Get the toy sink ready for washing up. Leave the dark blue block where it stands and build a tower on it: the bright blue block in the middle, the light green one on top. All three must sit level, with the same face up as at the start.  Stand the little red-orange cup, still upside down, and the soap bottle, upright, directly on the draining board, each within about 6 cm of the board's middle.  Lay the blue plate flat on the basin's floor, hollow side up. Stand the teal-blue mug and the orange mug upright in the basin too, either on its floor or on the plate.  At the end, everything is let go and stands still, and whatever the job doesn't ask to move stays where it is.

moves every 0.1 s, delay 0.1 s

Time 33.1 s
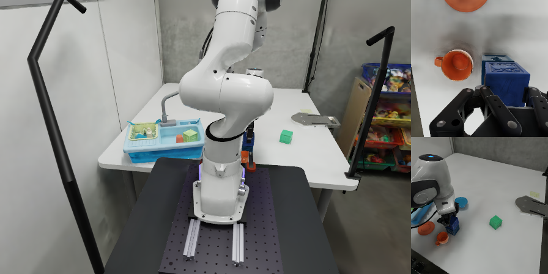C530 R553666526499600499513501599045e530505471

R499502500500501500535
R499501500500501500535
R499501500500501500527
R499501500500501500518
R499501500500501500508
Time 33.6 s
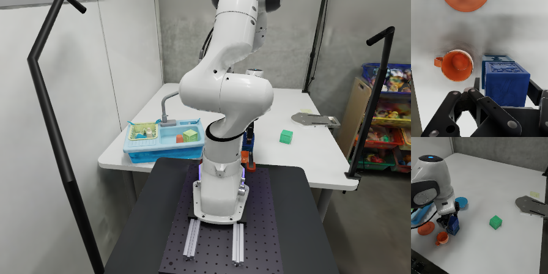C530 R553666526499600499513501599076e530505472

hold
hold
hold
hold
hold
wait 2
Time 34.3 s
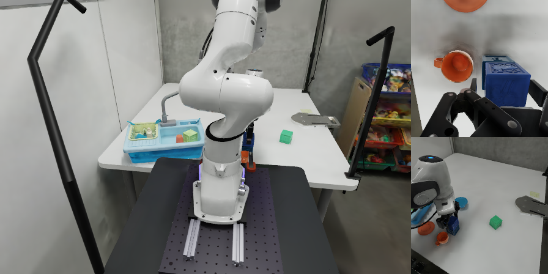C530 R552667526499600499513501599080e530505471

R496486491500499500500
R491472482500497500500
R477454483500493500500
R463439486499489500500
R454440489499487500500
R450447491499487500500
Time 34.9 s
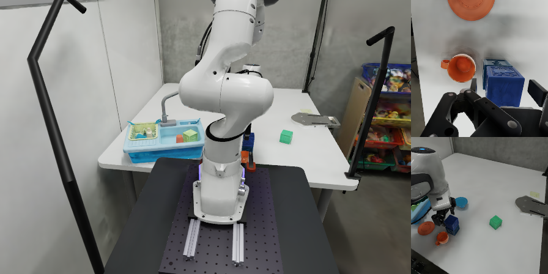C530 R547658526499600500508500600080e527500466

R452457490498489500500
R465471487498492500500
R466478488498492500482
R465482490498492500482
R459482491497491499485
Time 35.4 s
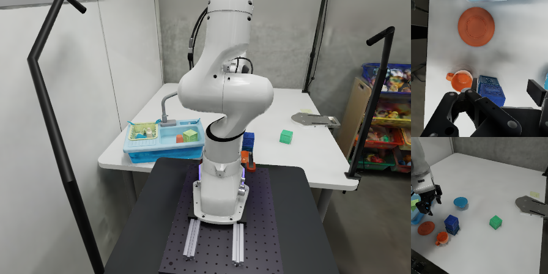C530 R531647527499600501495499600073e519492456

R466484491498493499495
R464484492498493499500
R463485493498492499500
R459486494498491499500
R466487494498493499500
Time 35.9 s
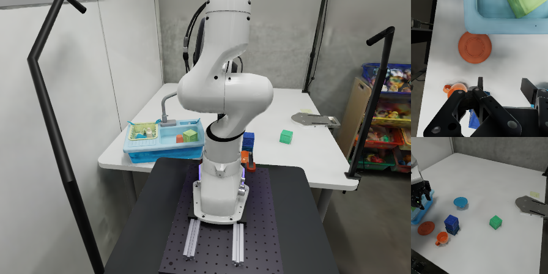C530 R516644529499600500485500599063e515491454

R465489495498493499500
R464490497498492499500
R460491499498491499500
R467492499498492499500
R466495500498492498500
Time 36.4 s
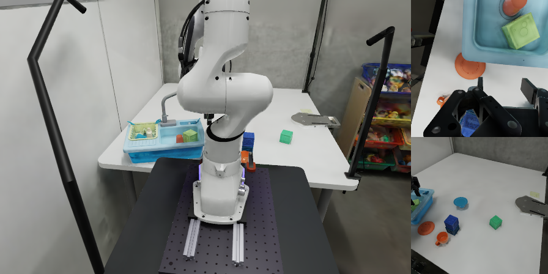C530 R500642529498600501476499597063e511490453

R465498500498492498500
R460501501497491498500
R466502501497493499500
R466507502497493499500
R465511502497492498500
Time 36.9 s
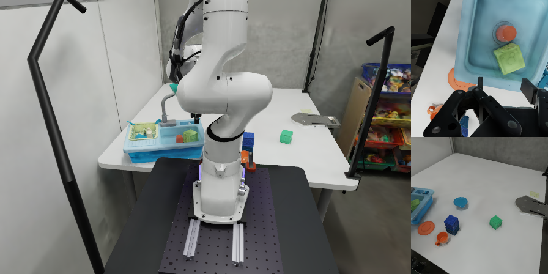C530 R485642530498600501466499594063e507491454

R463514502498492498500
R468513502498493498500
R475517501498493498500
R483519501498494498500
R489520500499495498500
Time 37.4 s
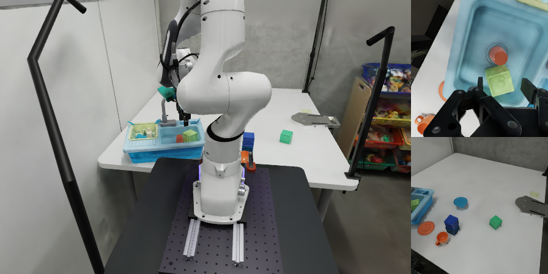C530 R472646531499600499458500591063e503494460

R491519500499495499500
R493516501500496499500
R494513501500496499500
R495510502500497499500
R496509501500497499500
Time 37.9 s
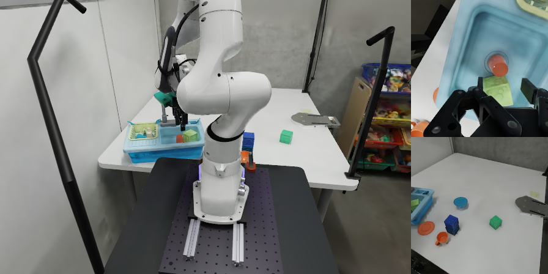C530 R468652530499600498454501589063e501498464

R496509501500497499500
R496509501500497499500
R498507501
R500504502
R501502502
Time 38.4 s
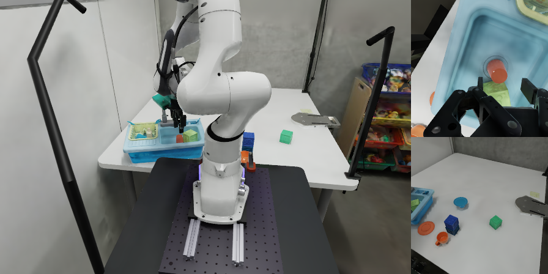C530 R466655530499600498452501588063e500500467

R502501502
R502500501
R502500501
R502501501
R502501501
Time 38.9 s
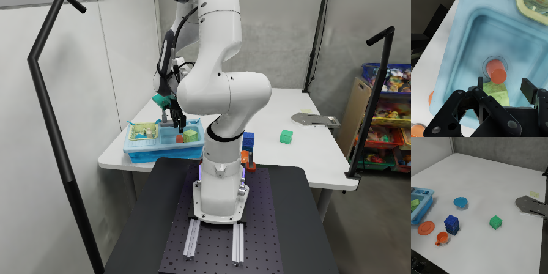C530 R466655530499600498451501587063e500500467

R502500500
hold
hold
hold
R499512501
R499522502
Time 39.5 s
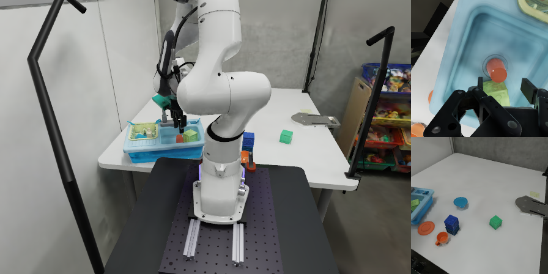C530 R467655530500600498451502587063e499501467

R498524503
R498527503
R497525504
R498522504
R498519504
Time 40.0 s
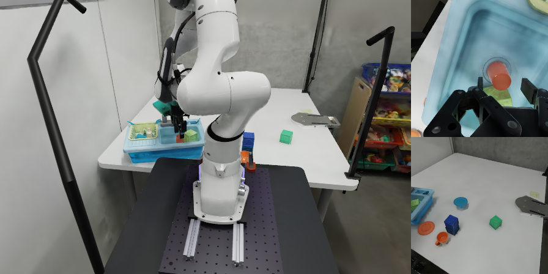C530 R467663530500600498451502587063e497505472

R498516504
R498513503
R498512502
R499511501
R499509500
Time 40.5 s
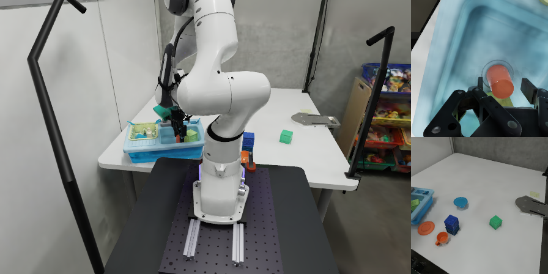C530 R467669531500600497451502587063e496509476

R500506498
R500504499
hold
hold
hold
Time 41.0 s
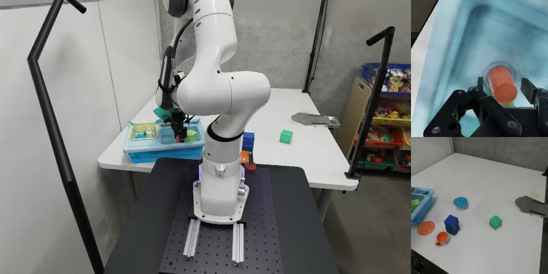C530 R467671530500600498451502587063e495510477

hold
hold
R500500499501500500460
R500500499501500500460
R500500498500500500460
R501499497500500500460
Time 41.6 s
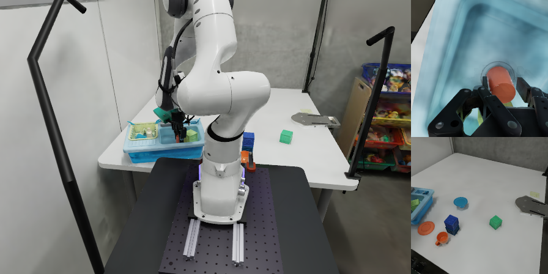C530 R466671531500600499451501587045e495511477

R501499498500500500461
R501499498500500500464
R501499498500500500464
R501499498500500500464
R501499498
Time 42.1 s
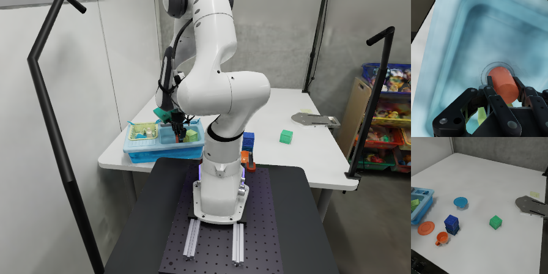C530 R466671531500600499451501587036e495510477

R501499498
R501499498
R501499498
R504488490499499499490
R507478483499498499490
R502459481499493500490
R495443483500487500490
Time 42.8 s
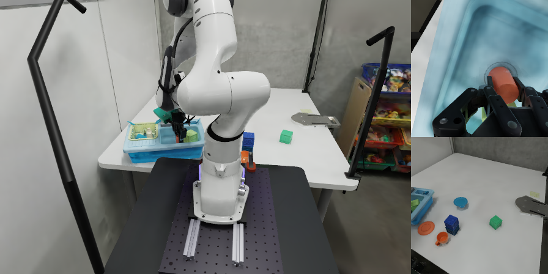C530 R467669528500600499451501587036e495508475

R482434481500482500490
R474432479500480499490
R468443477500480499490
R465456477499482499490
R467468480499484500490
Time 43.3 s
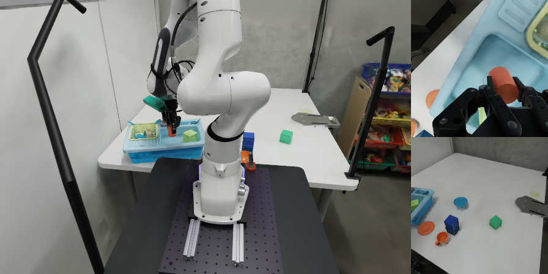C530 R458650521500600500435500576036e497497461

R464479483499485500490
R462486486498485500490
R462490488498486500490
R469492494499489500490
R475498497499491500490
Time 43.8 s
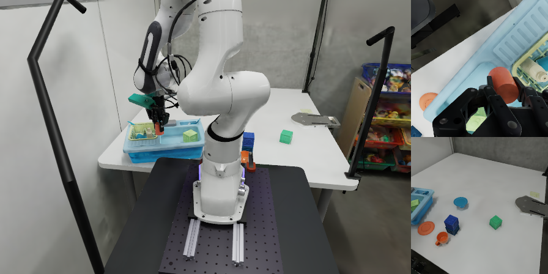C530 R445645513500600500423501564036e495493455

R481503498499491499490
R484507499499491499490
R485509500499492500490
R485509501499494500490
R485509504499494501490
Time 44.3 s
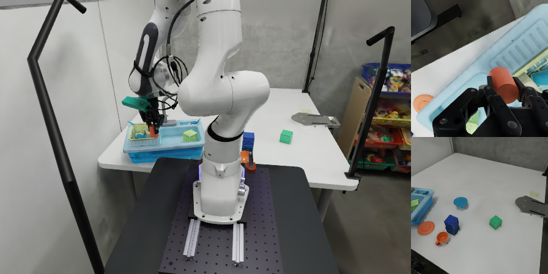C530 R440646509502600499418502557036e493494455

R484508505499495501490
R484508506500495501490
R483508506500495501490
R485507507500496502490
R487505508500497502490
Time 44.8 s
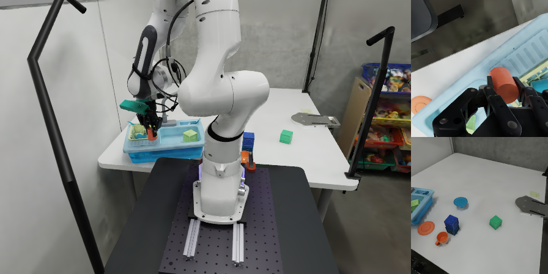C530 R438649507502600499415503553036e492495457

R489503510
R490502511
R490501511
R491501510
R492502509
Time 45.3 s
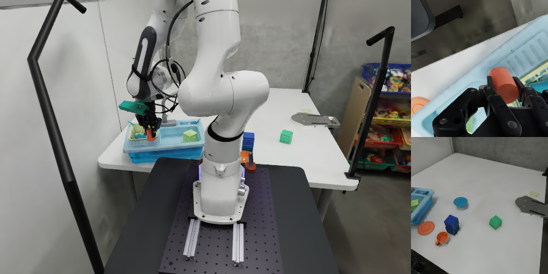C530 R437649508502600499415502552036e491496458

R495502506
R497502503
hold
hold
R501498499
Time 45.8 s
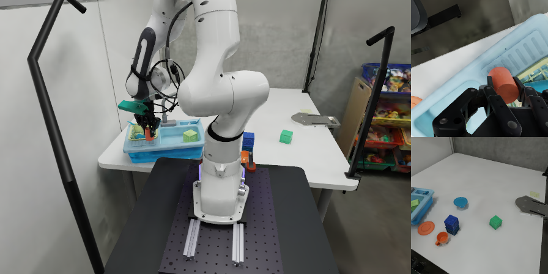C530 R435650510501600499414501551036e491497460

R501498499
R501498499
R501498499
R501498499
R501498499
R501498499
R501498499
R498502501
R495506503
R495509503
R495513504
R496514502
R497515502
R498514501
R498512501
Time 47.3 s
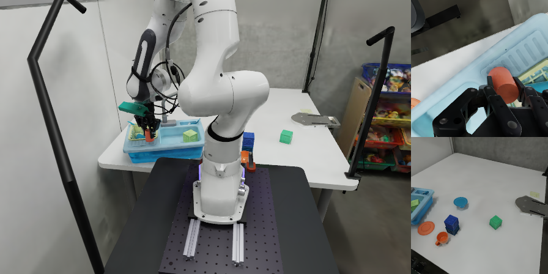C530 R435652510500600498414501551036e490498461

R497510502501501499524
R497508502501501499524
R496507502501501499524
R496506502500501499517
R496506502500501499508
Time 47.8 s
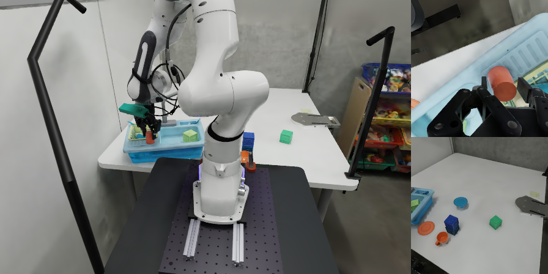C530 R435653510500600498414501550056e489499462

R497506502
R498505501
R499503501
R500500500
hold
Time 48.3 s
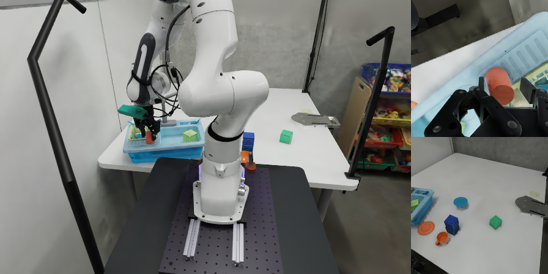C530 R434655510501600498414501551060e488500463

R501498500
R502498499
R508487492500498500500
R514476485500496500500
R513464489500489500500
R511454495500482500500
R508452507500477499500
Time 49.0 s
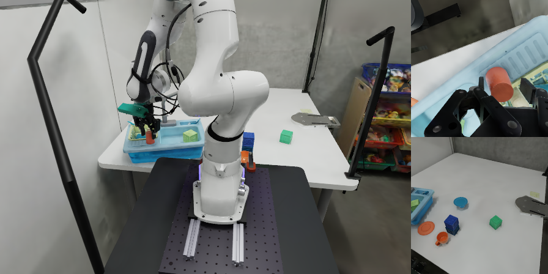C530 R434651510500600499411501547060e490498461

R505455515500475499500
R500464524499474499500
R494472531498474500500
R494483524498481500500
R492493523497483501488
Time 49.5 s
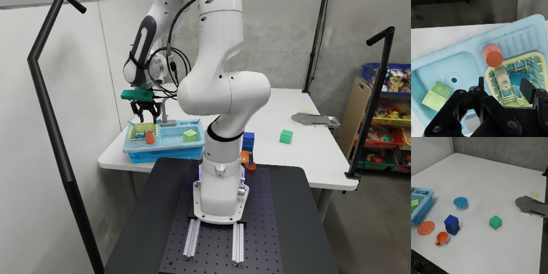C530 R434637518502600502402502519060e495494456

R490502521497484501488
R489506521496484501490
R490507520497486500500
R493511515497487500500
R495512509497488500500
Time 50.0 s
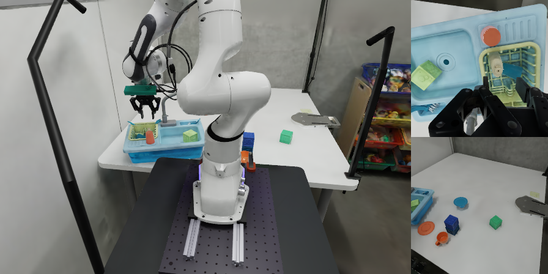C530 R432637527502600502400502502048e495497460

R497513505497489500500
R499512503498490500500
R499511503498490501500
R499510503498490501500
R499510504499491501500
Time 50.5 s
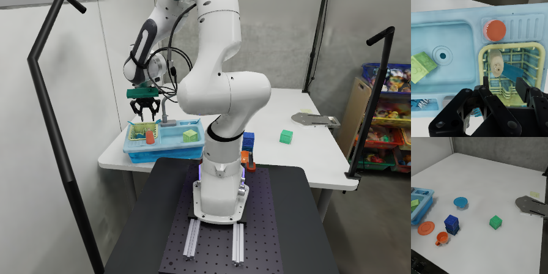C530 R432641528503600500400503492048e494500465

R498507503499493501500
R498505502499495502500
R498502502499496502500
R498501502500497502500
R498500502500497502500
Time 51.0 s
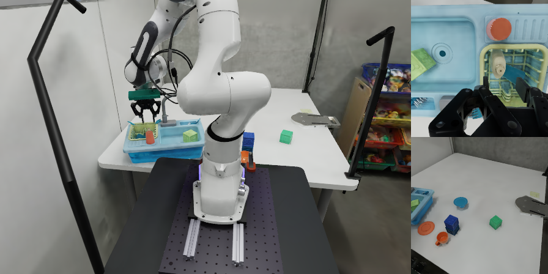C530 R432643529503600500401503487048e494501467

R497500501500497502500
R498500501499497502500
R498501500
hold
R498501499
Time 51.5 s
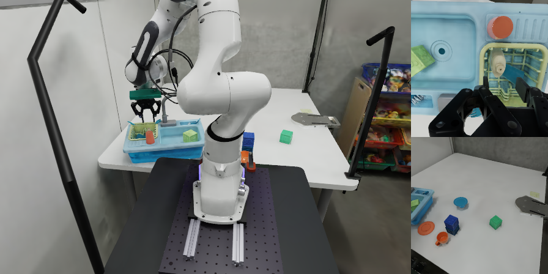C530 R432643529502600500401502484048e495501467

R498500499
R498499499
hold
hold
hold
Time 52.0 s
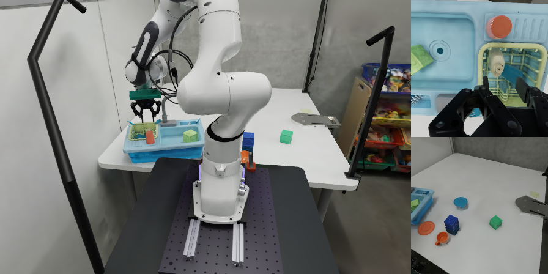C530 R431643529501600499401501484048e495502468

hold
R500506495
R499513491
R499521492
R499525494
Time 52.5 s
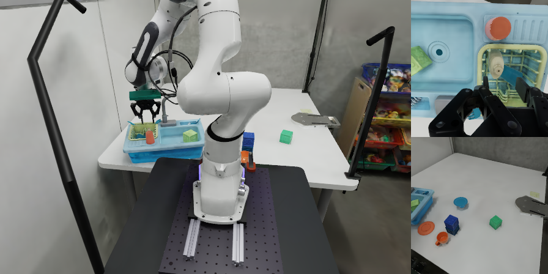C530 R431644529501600498401500484048e494502468

R501525497
R502522500502501498500
R502515502503502498500
R501511503503502498500
R500510503503502498500
